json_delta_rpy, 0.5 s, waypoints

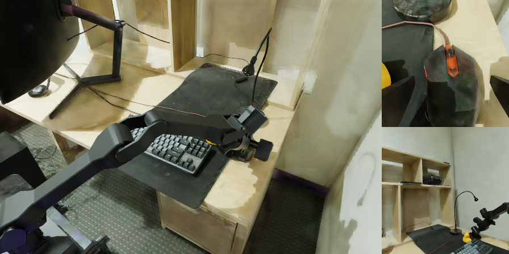R 605 -260 41, 73 4 -69, 7 -100 2, 84. Camera 8 -461 622, 62 45 -64, 58 -81 0

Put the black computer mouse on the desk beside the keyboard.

{"arm": {"position": {"x": 7.8, "y": -1.6, "z": -20.5}, "rotation": {"roll": -0.3, "pitch": -0.8, "yaw": 0.0}, "grip": 0.94}}
